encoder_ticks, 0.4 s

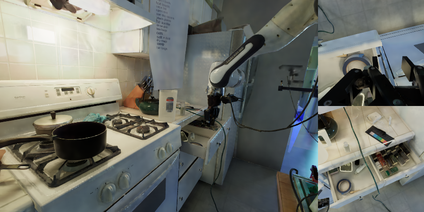R joints -13 5 -12 -131 2 138 -12, 480 -215 55, 2 0 -100, 22 98 0, 42. Camera 262 658 328, 54 -81 -21, -83 -56 5
1906,2103,1914,552,2070,3616,1909,42

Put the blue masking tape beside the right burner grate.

1826,2388,1916,793,2169,3668,1843,42
